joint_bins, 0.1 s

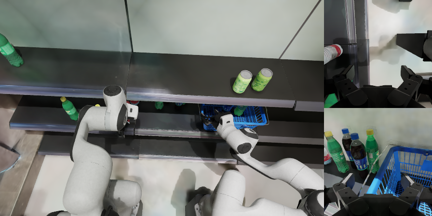R joints 68 -75 -98 -151 -148 164 23, 496 -227 229, 83 37 -41, 37 -92 -7, 85. L joints 1 -41 -1 -154 0 112 45, 324 251 303, -1 0 -100, -100 -1 1, 85. Camera -137 47 1250, 54 1 -84, 5 -100 2

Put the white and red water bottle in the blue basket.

132 129 129 127 128 130 127 254 128 128 128 128 128 128 128 255
